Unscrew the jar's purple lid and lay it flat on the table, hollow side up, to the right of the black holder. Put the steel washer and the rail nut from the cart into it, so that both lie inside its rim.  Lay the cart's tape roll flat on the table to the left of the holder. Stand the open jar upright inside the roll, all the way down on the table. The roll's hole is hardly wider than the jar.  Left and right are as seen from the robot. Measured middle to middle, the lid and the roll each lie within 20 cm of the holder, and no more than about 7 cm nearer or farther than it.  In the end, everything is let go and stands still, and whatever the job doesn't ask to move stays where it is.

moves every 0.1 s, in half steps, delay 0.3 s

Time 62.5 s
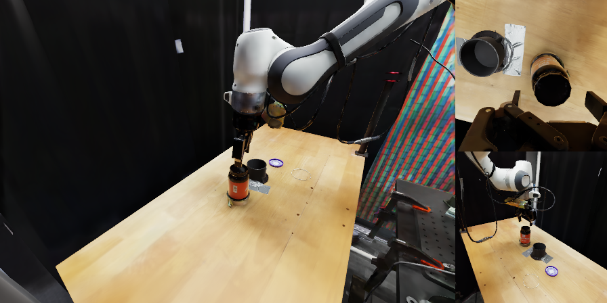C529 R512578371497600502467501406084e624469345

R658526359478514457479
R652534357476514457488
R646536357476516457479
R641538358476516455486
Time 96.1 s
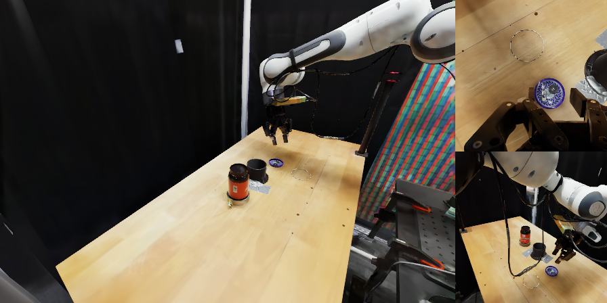C529 R557592427517590459407501463050e626494373

R497504503
R497504503
R497504503
R497504503
R497502503
R499502502
hold
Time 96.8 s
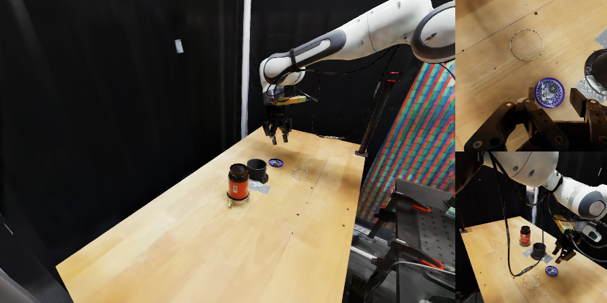C529 R557592427516590460407500463050e626493373

hold
hold
hold
hold
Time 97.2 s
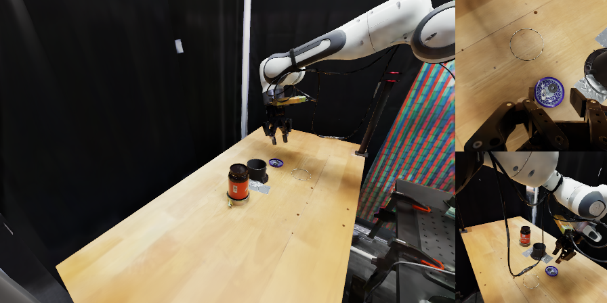C529 R557592427516590460407500463050e626493373

hold
hold
hold
hold
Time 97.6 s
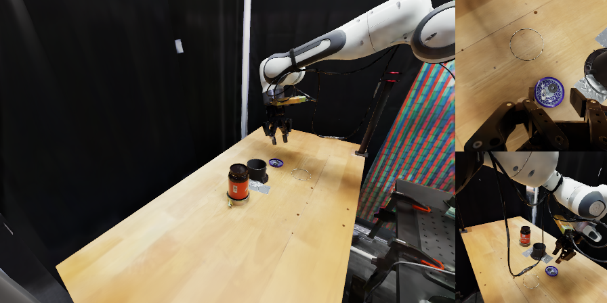C529 R557592427516590460407500463050e626493373

hold
hold
hold
hold
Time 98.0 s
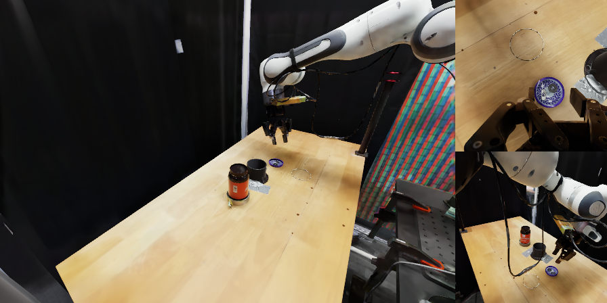C529 R557592427516590460407500463050e626493373

done
